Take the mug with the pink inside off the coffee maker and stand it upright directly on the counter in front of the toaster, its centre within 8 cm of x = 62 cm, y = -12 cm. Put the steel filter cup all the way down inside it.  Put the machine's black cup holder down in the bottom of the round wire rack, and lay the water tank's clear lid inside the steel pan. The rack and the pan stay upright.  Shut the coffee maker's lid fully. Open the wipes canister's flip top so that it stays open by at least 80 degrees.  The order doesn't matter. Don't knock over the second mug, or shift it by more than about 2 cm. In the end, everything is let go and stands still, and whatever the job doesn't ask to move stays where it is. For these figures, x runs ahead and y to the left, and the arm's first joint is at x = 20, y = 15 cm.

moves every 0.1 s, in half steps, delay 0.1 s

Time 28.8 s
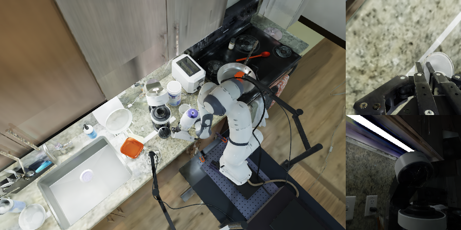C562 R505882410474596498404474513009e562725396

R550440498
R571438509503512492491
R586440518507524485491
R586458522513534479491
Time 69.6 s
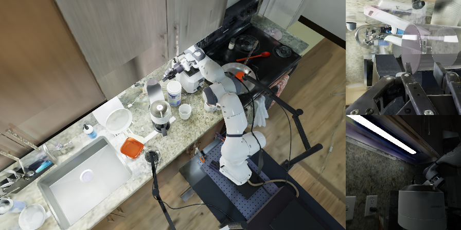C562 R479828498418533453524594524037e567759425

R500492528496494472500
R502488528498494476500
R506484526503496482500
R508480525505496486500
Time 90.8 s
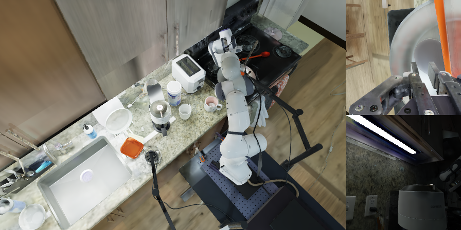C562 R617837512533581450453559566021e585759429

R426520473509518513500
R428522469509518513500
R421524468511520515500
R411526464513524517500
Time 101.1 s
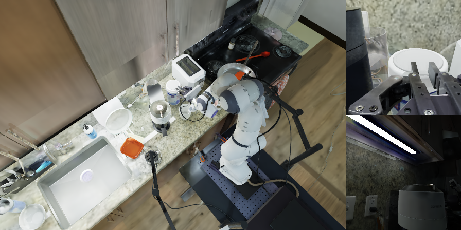C562 R507832484433519571573499569021e578715390

R500454494466502472490
R498450494466502474490
R496448496468502474490
R492448501468502476490
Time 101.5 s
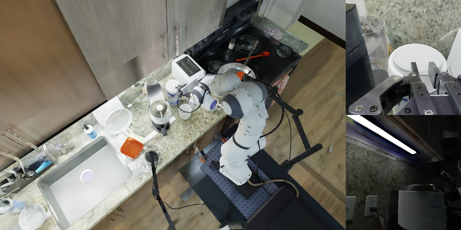C562 R506829485439544566573499569021e579712383

R490450503468502476490
R492458501477502484490
R492468499485502493490
R492476499494504500490
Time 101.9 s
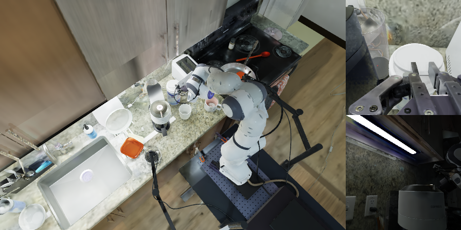C562 R506825485444558559572499569021e578712382

R494478498
R494478498498504502514
R494478496498504502513
R494480496498502502513
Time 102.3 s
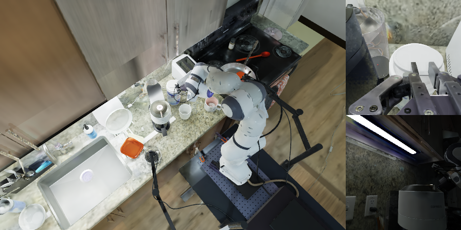C562 R506825486444559559572500569025e578712382

R496482496500502502506
R502486498
R506488498
R508490497
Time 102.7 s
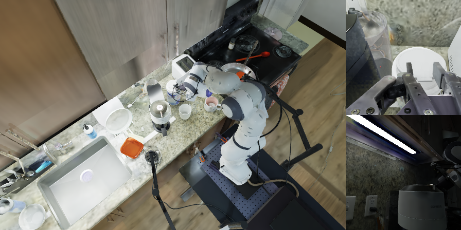C562 R504823485444559559573501568034e577712381

R508494497
R506498496
R504500494
R504502494
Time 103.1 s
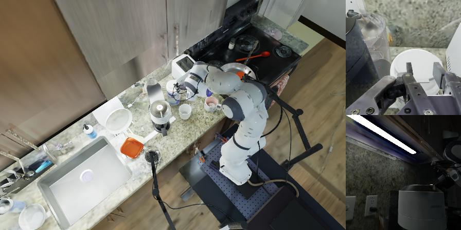C562 R505822486445558559573500568034e578711381

R507496489
R513488485
R517498481504500506493
R520508478509500509493
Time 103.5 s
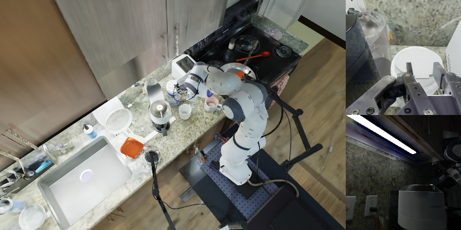C562 R506822484445559559573500568033e578711380

R519520481513500513488
R517526485517498513492
R513524491517498511495
R510514497513498507500
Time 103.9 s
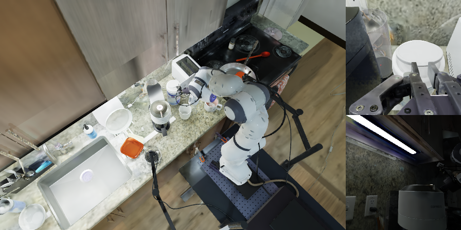C562 R509826480442553562574502568020e580710377

R508508499512500505493
R504504502512500505493
R506506502513500507494
R508510501513500507500
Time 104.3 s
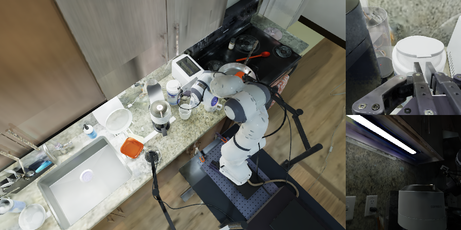C562 R509828479441550563574502568012e580710378

R510510503513500507500
R508506505512500503500
R507502508510500501500
R503500510508500501500
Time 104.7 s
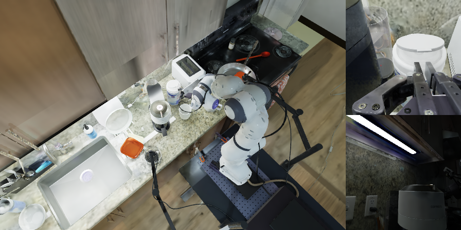C562 R510830478439547564574502568012e580710378

R501498510506500502500
R501498510506500502500
R503498510506500502500
R503500510
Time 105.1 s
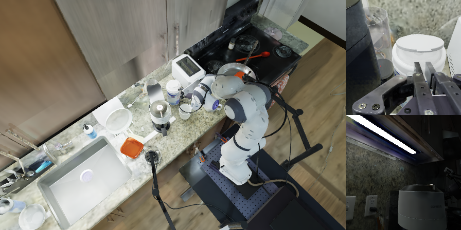C562 R510829479439545565573501568012e581710378

R500502506
R498502502
R494504498
R494504498
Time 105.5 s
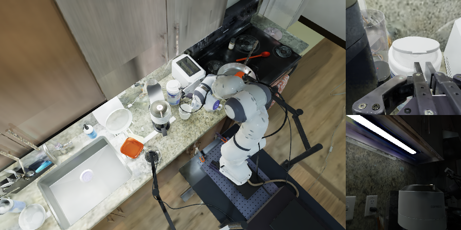C562 R511829480439544566574500568012e581710378

R494504498
R498504500
R498504502
hold
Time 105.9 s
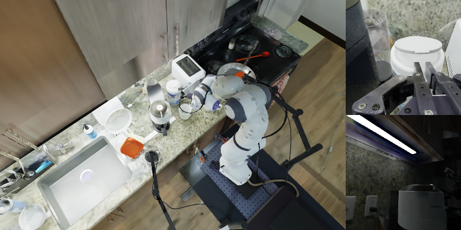C562 R511829479439544566573500568012e581710378

hold
hold
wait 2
R493502509498500498500
R489506515
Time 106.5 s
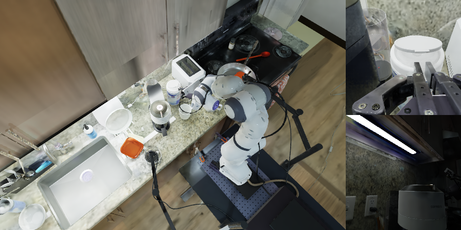C562 R510829479439544566573501568012e580710379

R485510519496500494492
R485514519494500494492
R487514517493500492495
R489514515493500492500
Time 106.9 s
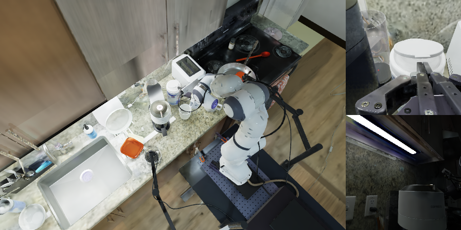C562 R508830482439544566573501568004e580711381

R489514513493500492500
R489514513493500492500
R493512509493500492490
R496510504494500494496
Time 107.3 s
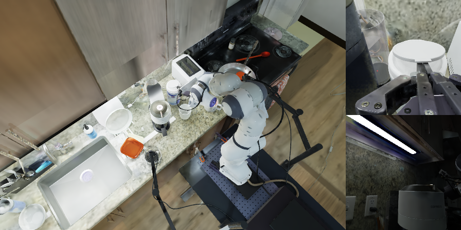C562 R507831484439546565573501568003e579712383

R498508500496500494497
R500506498496500494500
R500506496496500494500
R500504496496500494500
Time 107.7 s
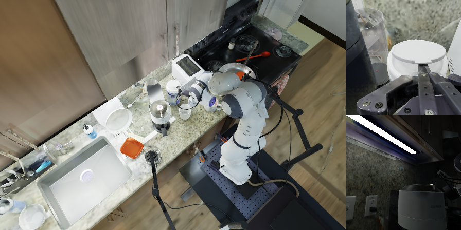C562 R507832485440547565573501568000e578713384

R500502496
hold
hold
hold
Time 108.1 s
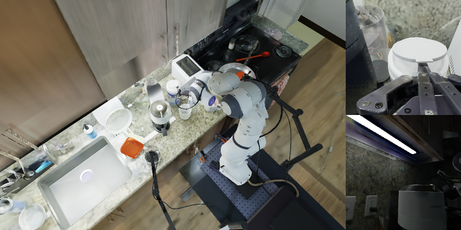C562 R506832484441549564573500568000e578713384

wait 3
R500492504
R500482506
R497472508
R495464508
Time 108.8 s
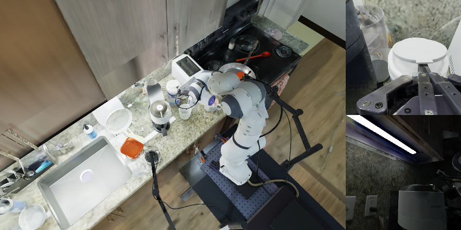C562 R506831485441549564573500568000e578713384

R493458509
R489452509
R485448511500498504500
R481446513
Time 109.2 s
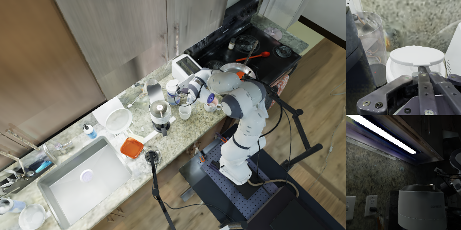C562 R505827487442549565574499567000e578712383

R477450516502498506500
R475452518502498506500
R471458520502498506500
R468462522502498506500
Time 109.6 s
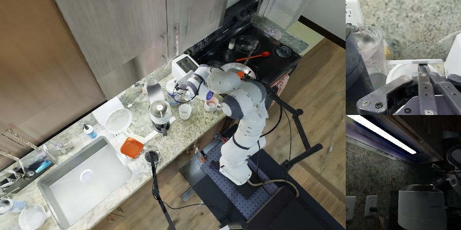C562 R502821491441547565574499567000e578712383

R464468527502498504500
R462478529502498504500
R470488522
R472496522e479510514
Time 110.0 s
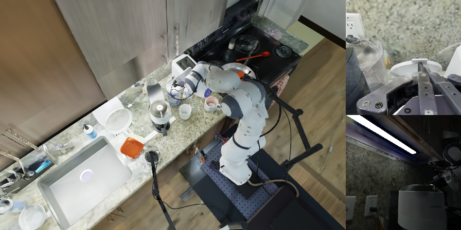C562 R498816495440545566574499568000e577713384

R476500522498498504500e479512514
R476500522
R481500517
R485500517
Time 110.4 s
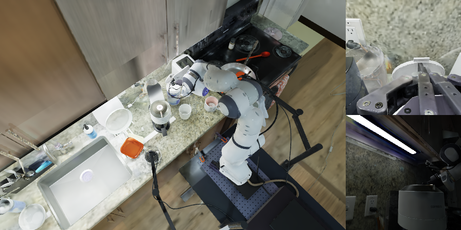C562 R494815497439544566573500568000e574714385

R487500517500500502500
R487500517
R485500517
R487502515
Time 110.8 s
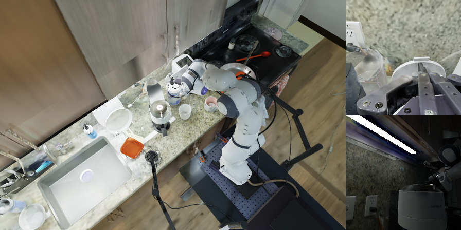C562 R493815499439543566573500568000e573715387

R491502513
R495502508
R498500506
R498500504
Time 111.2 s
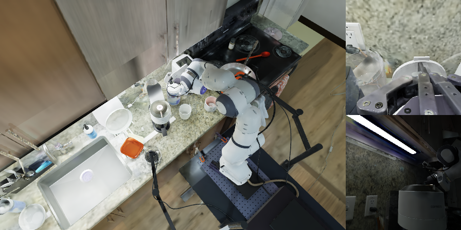C562 R492815500439543566573500568000e573715388

hold
hold
hold
hold
hold
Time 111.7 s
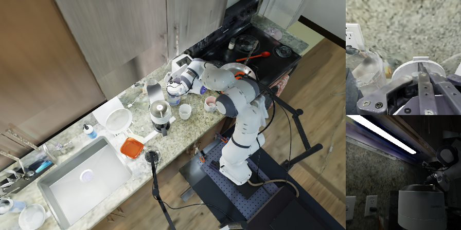C562 R492815500439543566574500568000e572716388

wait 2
R515502485
R528502470
R534496441502496500514
R536484415502494502512
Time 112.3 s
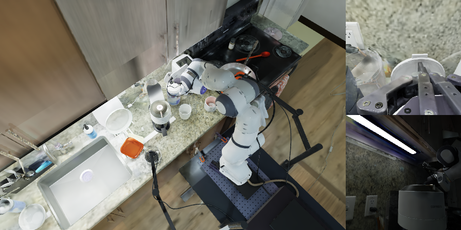C562 R493817499439545566574501568003e573715387

R528472418504494504508
R519458406506492506519
R513452397506490506518
R508454395506490506519
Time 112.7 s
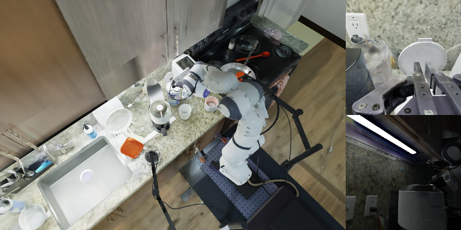C562 R496816489438546564572500569020e576712380

R508452389504490506530
R510452387504490506521
R510456393504490506519
R512456389504490506531
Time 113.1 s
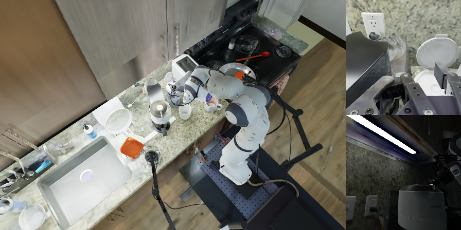C562 R495811476435545561569501572047e581708371

R514458391504490504522
R514460395504490504519
R516468419504494504513
R517472429504494502523
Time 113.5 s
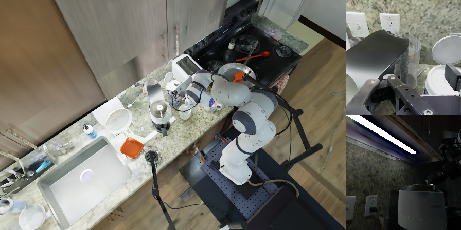C562 R495806464432544559566501575069e586706361

R517476437504496502519
R514480441504496502516
R512482445504496502507
R512484451
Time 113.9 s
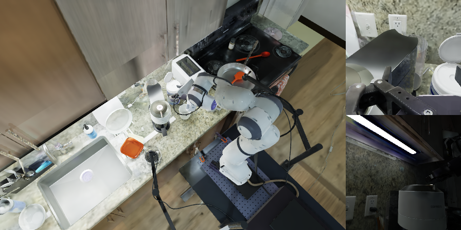C562 R496804459431544558565501576089e589705356

R513486457
R513486459502498500500
R513486461e510502445
R511486461e508502443
